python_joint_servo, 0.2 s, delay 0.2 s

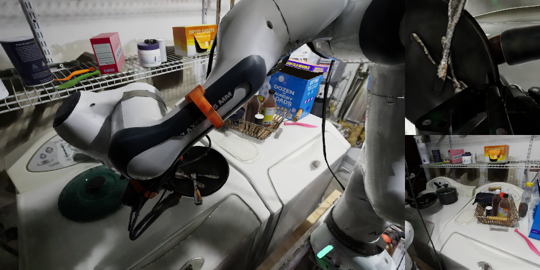R joints 24 19 33 -107 -26 97 67, 364 365 104, -1 -48 -88, -1 88 -48, 8. Camera 13 526 557, 64 -50 -58, -60 -80 3
arm.servo_j([0.412, 0.334, 0.571, -1.871, -0.459, 1.698, 1.172])
arm.gripper.move(0.008)

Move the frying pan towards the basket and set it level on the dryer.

arm.servo_j([0.295, 0.183, 0.517, -2.047, -0.405, 1.789, 1.149])
arm.gripper.move(0.000)
